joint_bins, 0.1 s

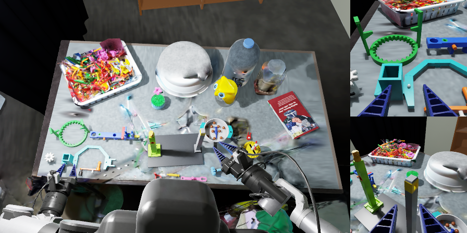R joints 1 -80 32 -121 -40 -14 -76, 380 -183 289, 69 69 -22, 70 -71 1, 31. L joints -16 65 -92 -69 -81 67 -85, 314 466 79, 95 0 -31, 0 -100 1, 45. Camera 39 -12 1326, 40 0 -91, 5 -100 2

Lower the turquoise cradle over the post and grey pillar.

128 128 128 128 128 128 128 74 127 127 128 132 127 127 124 113
